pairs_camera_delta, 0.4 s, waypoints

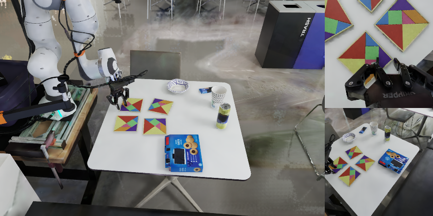R -239 -11 1387, 20 87 45, -76 43 -49, 48. Camera 920, 0 -76 -65

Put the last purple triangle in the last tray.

position x=+7 y=-24 z=-22 rotation rx=+1.0 ry=+2.3 rz=+1.9 grip=-1
